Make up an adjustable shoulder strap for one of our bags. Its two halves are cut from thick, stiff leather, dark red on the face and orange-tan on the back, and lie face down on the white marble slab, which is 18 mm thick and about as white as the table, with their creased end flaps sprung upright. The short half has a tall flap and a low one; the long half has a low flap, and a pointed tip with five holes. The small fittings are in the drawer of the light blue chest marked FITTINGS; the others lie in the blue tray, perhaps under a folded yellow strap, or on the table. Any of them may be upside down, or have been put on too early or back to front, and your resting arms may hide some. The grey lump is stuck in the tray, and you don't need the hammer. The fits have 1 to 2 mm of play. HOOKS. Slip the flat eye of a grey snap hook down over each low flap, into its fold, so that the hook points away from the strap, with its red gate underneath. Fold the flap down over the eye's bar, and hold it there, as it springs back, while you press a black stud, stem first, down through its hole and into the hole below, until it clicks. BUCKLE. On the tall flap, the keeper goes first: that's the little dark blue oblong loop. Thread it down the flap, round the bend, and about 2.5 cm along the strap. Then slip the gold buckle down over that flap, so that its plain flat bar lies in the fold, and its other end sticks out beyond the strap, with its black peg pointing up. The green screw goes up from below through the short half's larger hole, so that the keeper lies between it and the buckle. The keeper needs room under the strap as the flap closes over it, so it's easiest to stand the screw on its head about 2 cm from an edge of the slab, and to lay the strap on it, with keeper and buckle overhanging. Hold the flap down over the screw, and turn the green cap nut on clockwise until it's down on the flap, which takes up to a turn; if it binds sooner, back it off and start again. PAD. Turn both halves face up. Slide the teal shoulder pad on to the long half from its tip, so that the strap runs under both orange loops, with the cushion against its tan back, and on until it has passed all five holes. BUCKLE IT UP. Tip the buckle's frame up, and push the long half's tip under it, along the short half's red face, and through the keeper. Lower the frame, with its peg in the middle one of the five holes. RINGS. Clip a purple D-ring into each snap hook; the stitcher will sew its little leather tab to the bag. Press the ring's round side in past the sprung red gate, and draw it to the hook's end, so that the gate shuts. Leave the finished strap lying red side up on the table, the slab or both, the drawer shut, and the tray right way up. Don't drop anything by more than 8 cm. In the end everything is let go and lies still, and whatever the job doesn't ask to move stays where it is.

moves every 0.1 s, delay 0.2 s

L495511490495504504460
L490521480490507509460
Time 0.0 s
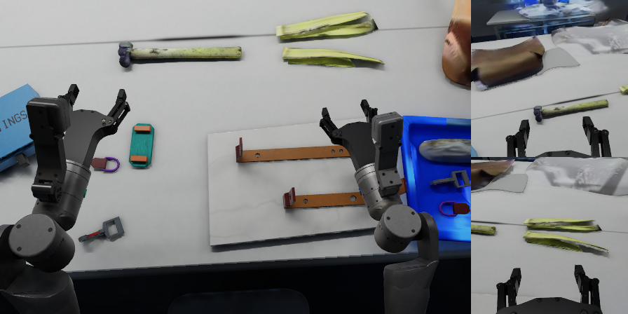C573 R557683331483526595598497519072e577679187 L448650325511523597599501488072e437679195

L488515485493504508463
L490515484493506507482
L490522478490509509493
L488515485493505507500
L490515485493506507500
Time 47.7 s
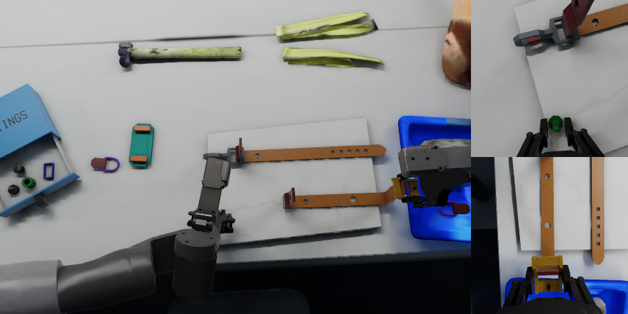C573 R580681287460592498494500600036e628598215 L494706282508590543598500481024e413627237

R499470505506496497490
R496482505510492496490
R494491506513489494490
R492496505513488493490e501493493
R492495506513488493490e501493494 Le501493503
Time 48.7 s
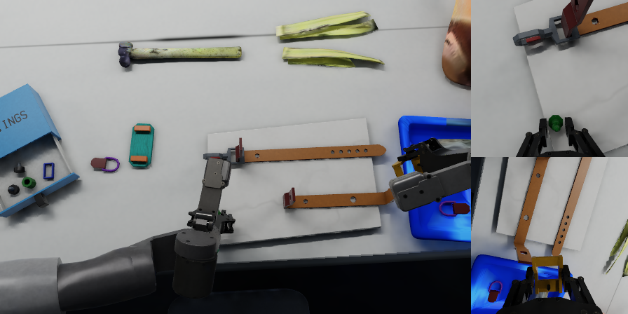C573 R576666292474594521462470587036e630593208 L494706282508590542598500481025e414624238

R493497504512487491490
R494498504512488491490
R494498503511488491490
R495498503510487490490
R494498504510487489490
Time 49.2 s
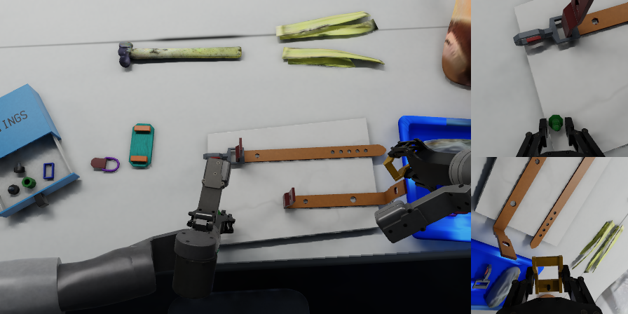C573 R572665295482591537438460568036e631594206 L494706282508590542598500481025e414624238

R494499504509488489490
R494499503509487488490
R494499503508487488490
R494500503507487488490
R495500503506487487490e498502507 Le501495502
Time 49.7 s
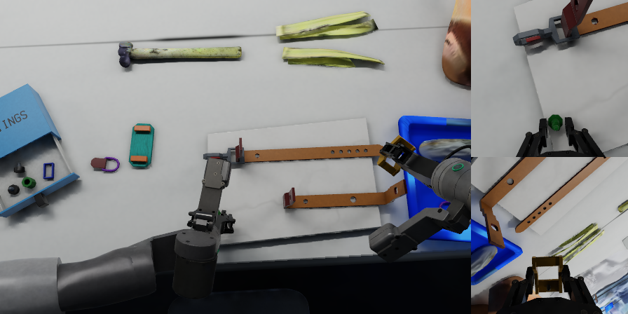C573 R570664297489586550417465544036e631593207 L494706282508590542598500481025e414624238

R495500503506488486490e498503507 Le501495502
R494501503505487487490
R495502502503487486490
R497501502502487486490
R496501502501487486490
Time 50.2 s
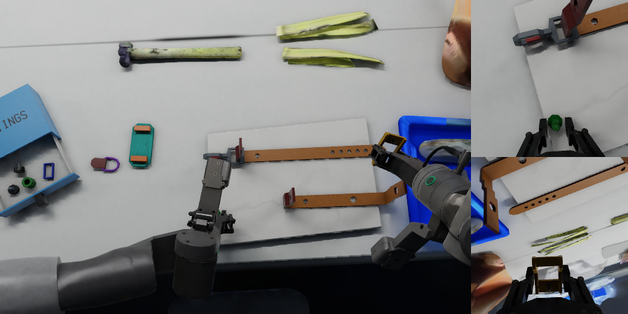C573 R568663299497581558403482519036e629592210 L494706282508590542598500481025e414623239

R497500502500487486490
R497500503499487485490
R499499503498488485490
R499499503497487486490
R499499503496487486490e492495512
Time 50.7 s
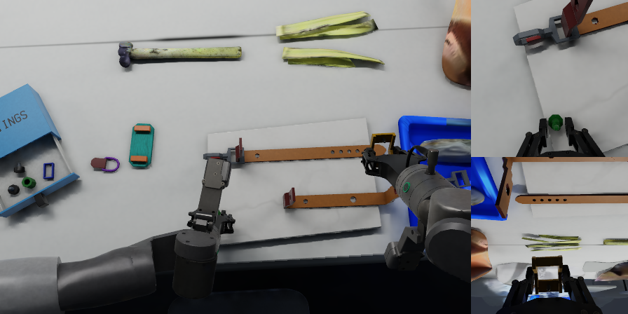C573 R566664300503581558400508495036e625588216 L494706282508590542598500481025e414623239

R499499503495487487490e491496513
R498500503494487488490
R500500503493488488490
R500500504492488488490
R500501504491488489490
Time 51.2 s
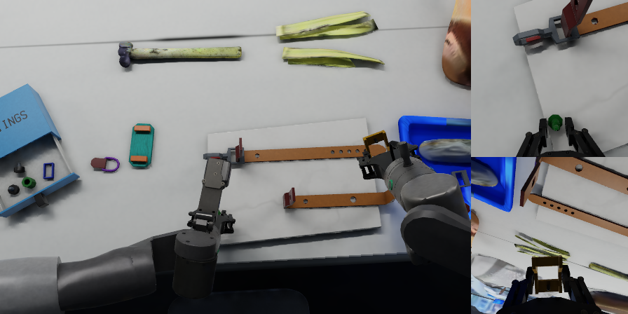C573 R565664300510585552409529470036e620584222 L494706282508590542598500481025e414622239

R500502503491487490490
R501504503490487490490
R500506502489488491490
R500507502489488491490
R500511502489488492490e482496515
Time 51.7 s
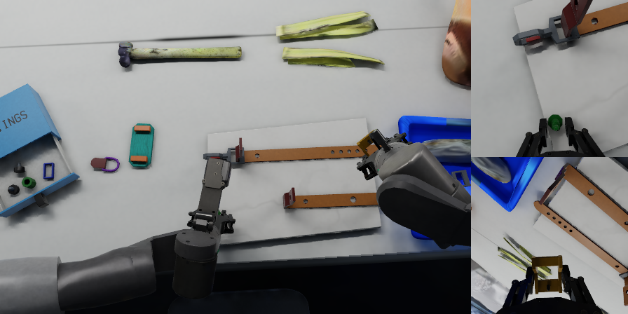C573 R565666300516590540427538444036e613580229 L494706282508590542598500481025e414622239

R499514501488488493490e474483515
R502517501487488492490
R504518502488487492490
R502526500487488494490
R502532499486488494490e466495519
